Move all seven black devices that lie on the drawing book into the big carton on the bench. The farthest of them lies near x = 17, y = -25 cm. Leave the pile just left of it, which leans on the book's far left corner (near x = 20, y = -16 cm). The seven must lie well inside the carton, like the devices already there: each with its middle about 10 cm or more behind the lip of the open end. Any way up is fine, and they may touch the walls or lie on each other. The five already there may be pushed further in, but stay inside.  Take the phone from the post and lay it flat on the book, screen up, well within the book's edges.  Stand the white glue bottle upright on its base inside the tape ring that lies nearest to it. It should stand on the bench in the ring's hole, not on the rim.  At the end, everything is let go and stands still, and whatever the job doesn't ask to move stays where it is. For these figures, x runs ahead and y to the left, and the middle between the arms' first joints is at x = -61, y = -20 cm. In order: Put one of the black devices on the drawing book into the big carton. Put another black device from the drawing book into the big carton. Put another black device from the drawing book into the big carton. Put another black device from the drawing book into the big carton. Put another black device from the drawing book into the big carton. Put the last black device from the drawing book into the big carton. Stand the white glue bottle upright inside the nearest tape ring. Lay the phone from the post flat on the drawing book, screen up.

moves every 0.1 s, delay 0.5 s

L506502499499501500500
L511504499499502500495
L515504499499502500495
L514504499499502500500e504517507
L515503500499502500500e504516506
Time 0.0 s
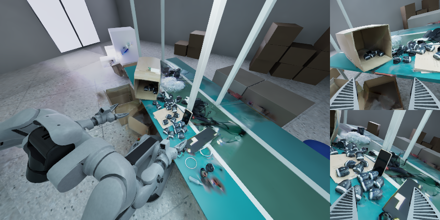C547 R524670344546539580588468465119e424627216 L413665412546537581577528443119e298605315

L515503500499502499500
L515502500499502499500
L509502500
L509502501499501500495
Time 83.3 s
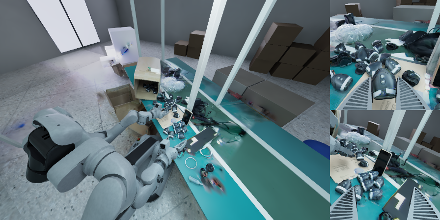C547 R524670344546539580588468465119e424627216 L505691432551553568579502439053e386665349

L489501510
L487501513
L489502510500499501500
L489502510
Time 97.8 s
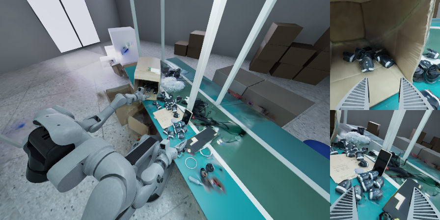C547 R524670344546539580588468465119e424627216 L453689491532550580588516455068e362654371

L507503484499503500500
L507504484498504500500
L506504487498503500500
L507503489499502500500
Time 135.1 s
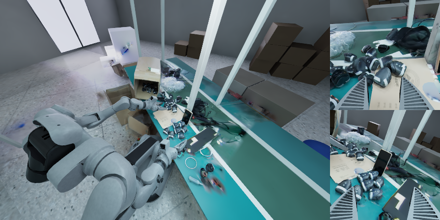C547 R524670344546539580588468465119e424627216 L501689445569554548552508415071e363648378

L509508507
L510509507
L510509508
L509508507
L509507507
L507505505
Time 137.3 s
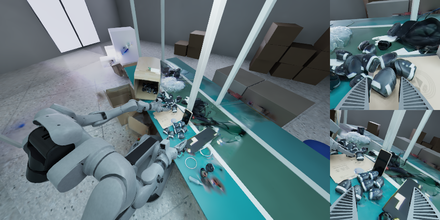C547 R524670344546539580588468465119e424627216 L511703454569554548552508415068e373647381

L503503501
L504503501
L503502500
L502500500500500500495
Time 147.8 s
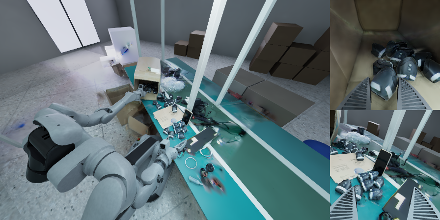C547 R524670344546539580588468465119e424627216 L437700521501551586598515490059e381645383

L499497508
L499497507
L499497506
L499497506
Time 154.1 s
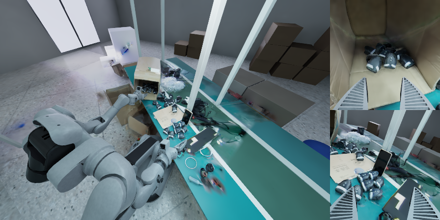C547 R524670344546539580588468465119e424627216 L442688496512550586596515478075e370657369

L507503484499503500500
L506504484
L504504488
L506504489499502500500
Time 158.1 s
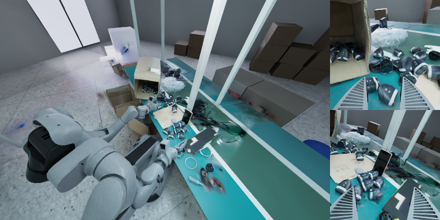C547 R524670344546539580588468465119e424627216 L483689460529548583592509462075e386664351

L509501493
L512501493500501499500
L512500493
L512501493
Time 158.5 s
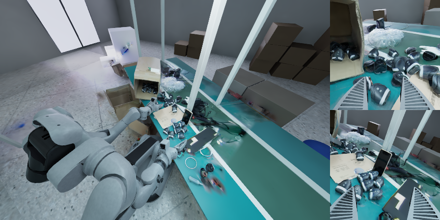C547 R524670344546539580588468465119e424627216 L488689456531548582592507461075e389664349

L512500493
L511500493500500499500
L511500493
L507501495
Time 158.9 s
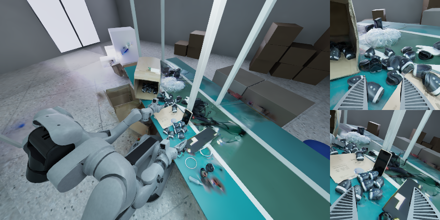C547 R524670344546539580588468465119e424627216 L492690453532548582592507461075e391664348

L508500495
L510500494500501499500
L512500493
L512501492
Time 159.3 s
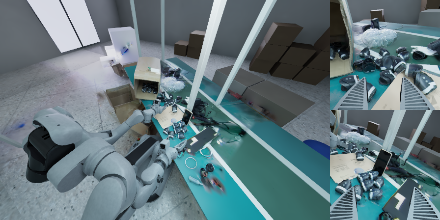C547 R524670344546539580588468465119e424627216 L497690450533548582591506460075e394664347

L512500492
L511500493500500499500
L511500493
L511500493
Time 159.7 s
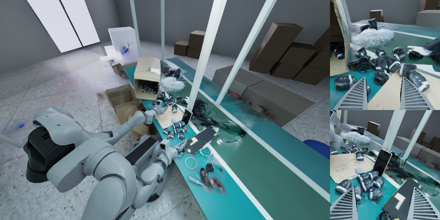C547 R524670344546539580588468465119e424627216 L501690448534547581591505459075e396663347

L508500495500500499500
L508500496500501499505
L509501495500501500505
L510500494
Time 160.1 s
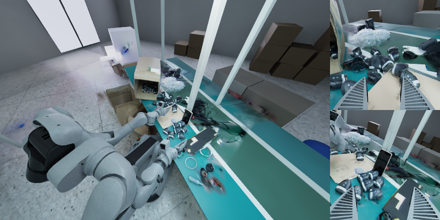C547 R524670344546539580588468465119e424627216 L507691444535547581591504458075e399663346

L509499494
L507500495
L506500496500500499500
L506500497
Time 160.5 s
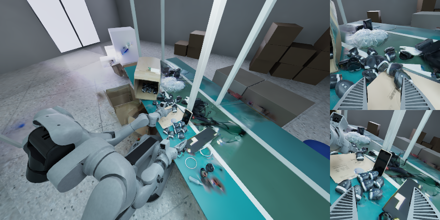C547 R524670344546539580588468465119e424627216 L510691442536547581590504458077e401662345

L505500497
L505500497e501498505
L504500498e500499505
L503501499
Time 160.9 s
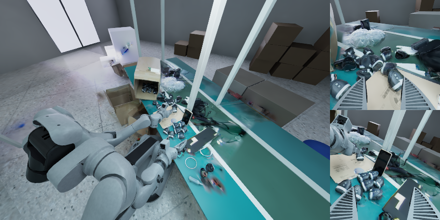C547 R524670344546539580588468465119e424627216 L514691440537547580590504457078e403661345

L502501498
L503500497
L503500497500500499500
L504501497
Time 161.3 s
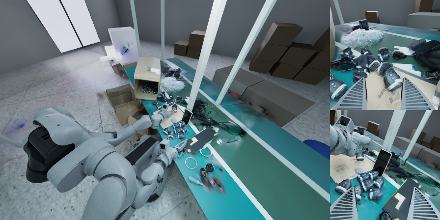C547 R524670344546539580588468465119e424627216 L517691438537546580590503457078e404660346

L503502497
L503502497
L504500498
L504500498500500500500
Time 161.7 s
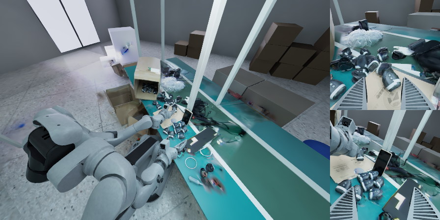C547 R524670344546539580588468465119e424627216 L518690438537546581590503457078e405660346

L503499498
L502500499
hold
hold
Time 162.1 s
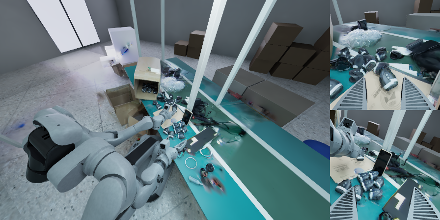C547 R524670344546539580588468465119e424627216 L520691436538546580590502456078e406660346

hold
hold
hold
hold
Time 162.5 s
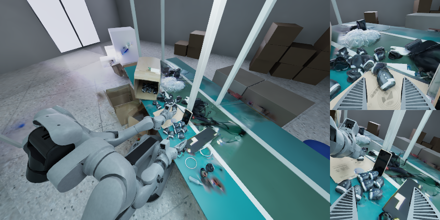C547 R524670344546539580588468465119e424627216 L521691435538546580590502456078e407659346

L501504504500501500500
L504508508500502500500
L504510510499503500500
L504511511
L504512511500502500500
L505511510500503500500
L504511510e496496516
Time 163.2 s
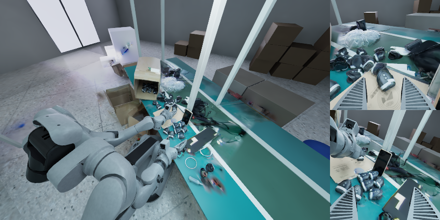C547 R524670344546539580588468465119e424627216 L522692436538546580590503456078e407659347

L504510509499502499500e497495517
L502507510
L502507508
L504508505499502500500
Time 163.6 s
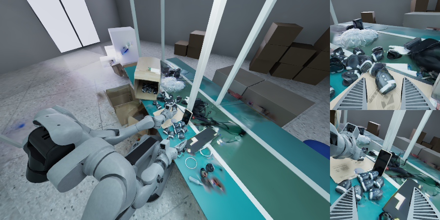C547 R524670344546539580588468465119e424627216 L524695440541546579588503453078e407658350

L504508505
L502507506
L502506505
L502506504e499496511
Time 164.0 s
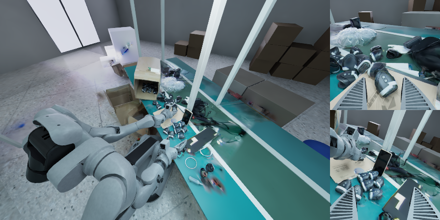C547 R524670344546539580588468465119e424627216 L525699444543546578587502451078e406656355

L503505503499501500500e498496511
L499504507
L500504504
L501505502
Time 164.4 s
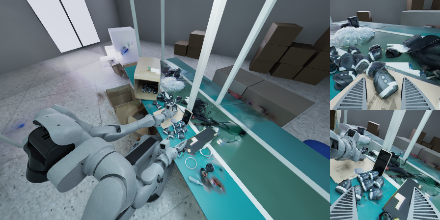C547 R524670344546539580588468465119e424627216 L526701446544546577586503449078e407655357

L502505502
L502505502
L502504503e499496508
L502504503e499496508
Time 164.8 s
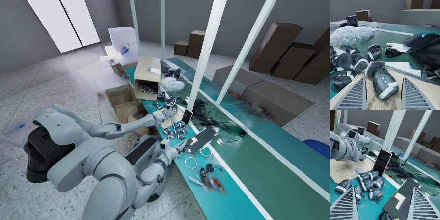C547 R524670344546539580588468465119e424627216 L527703447544546577586503449078e407654360

L500504506
L501505504
L502505501
L502503499500501499495
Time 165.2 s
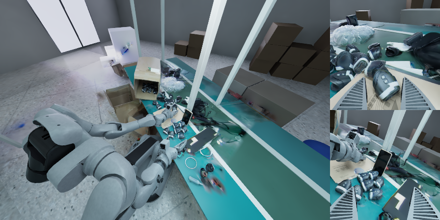C547 R524670344546539580588468465119e424627216 L528704448545546577586503449078e408653361

L502502499500501499495
L500502499499501500494
L499503499499500500494
L499503499499500500494
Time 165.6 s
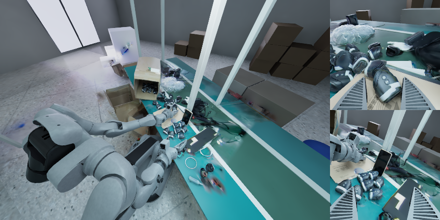C547 R524670344546539580588468465119e424627216 L528706450544546577586503449078e408651363

L499504499499500500494
L500503499499500500494
L500502499499500500494
L500501500500500500494
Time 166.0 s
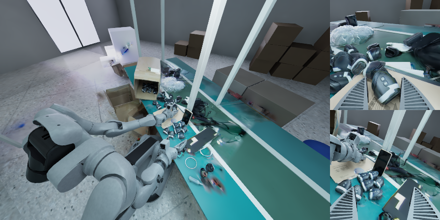C547 R524670344546539580588468465119e424627216 L529705450545545577586502448071e408651363

L500500499500500500494
L500500499500500500494
L500500500500500500495
L500500500500500500495
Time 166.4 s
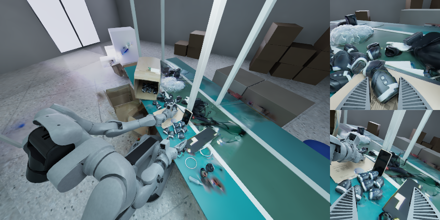C547 R524670344546539580588468465119e424627216 L528706450545546577586502448062e408651363

L500500500500500500507
hold
hold
hold
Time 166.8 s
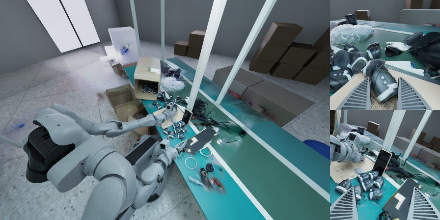C547 R524670344546539580588468465119e424627216 L528706450545546576586502448059e408651363

L497488494
L494477489
L492470493
L493468498
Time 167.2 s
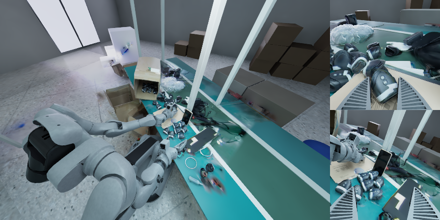C547 R524670344546539580588468465119e424627216 L528706450545546576586502448059e408652363

L491477503
L489488505500499501500
L486494506
L487493505
L487495505500499501500
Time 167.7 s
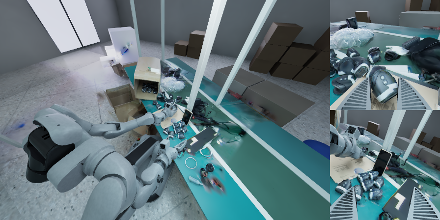C547 R524670344546539580588468465119e424627216 L527696447545546576585502448059e405654362

L486498506e496505493
L486499506500498501500e495506492
L487501503
L486499505
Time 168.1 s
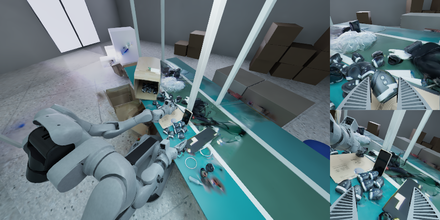C547 R524670344546539580588468465119e424627216 L523691448545546577586502449059e403655362

L484500507500498501500
L486501506
L486501506
L485501507500499500500e494505493
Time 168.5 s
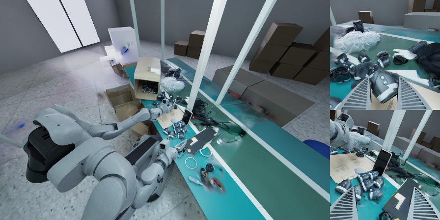C547 R524670344546539580588468465119e424627216 L518690450543547577587503450059e400657361

L489501504e498505492
L491501502500499501500
L489500505
L485499507
